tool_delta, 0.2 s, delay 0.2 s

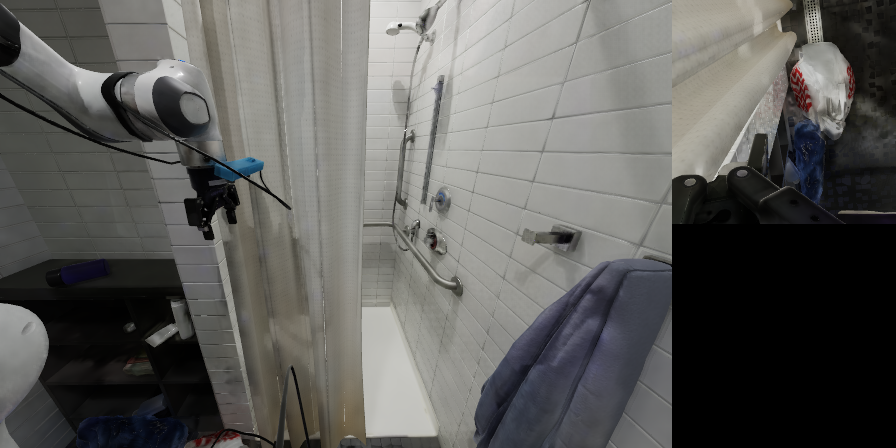R -286 197 496, 1 100 8, -15 8 -99, 88. Camera 945, 0 34 94, 100 0 0

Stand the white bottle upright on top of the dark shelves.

R392523570508521464499
